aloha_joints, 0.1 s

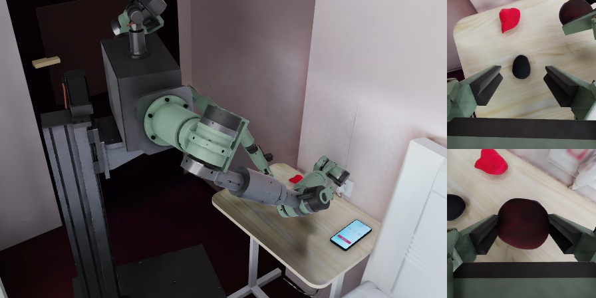R joints 146 -93 -124 -34 52 53 -30, 668 -1 48, 25 44 -86, 84 -54 -3, 66. L joints 56 92 -24 -87 -6 86 -84, 533 118 89, 45 -4 -89, -1 -100 4, 63. Torso joints 688. Base. Camera -173 -1266 1290, 29 77 -56, 94 -35 0
[0.972, 1.606, -0.416, -1.512, -0.104, 1.498, -1.468, 0.83, 2.544, -1.615, -2.171, -0.591, 0.910, 0.924, -0.526, 0.87, 0.688, 0.000, 0.000, 0.000]

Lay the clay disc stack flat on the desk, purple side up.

[0.969, 1.604, -0.436, -1.528, -0.123, 1.508, -1.468, 0.84, 2.522, -1.592, -2.161, -0.662, 0.911, 0.944, -0.495, 0.83, 0.688, 0.000, 0.000, 0.000]
